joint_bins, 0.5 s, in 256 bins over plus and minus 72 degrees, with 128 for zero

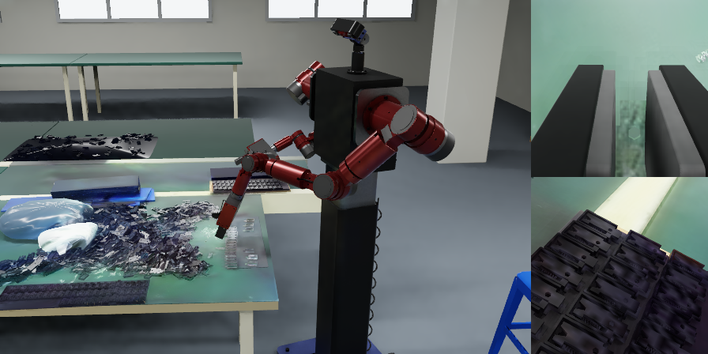R joints 51 -91 77 115 -49 -15 -154, 280 -428 94, 91 2 -41, 14 -95 28, 78. L joints -124 -117 146 -54 -3 75 -32, 510 39 37, 33 -18 -93, -49 -87 0, 8. Camera 953 1674 855, -33 -88 -34, -94 35 0

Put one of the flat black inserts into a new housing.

128 128 128 128 128 128 128 254 141 130 125 106 139 139 135 20
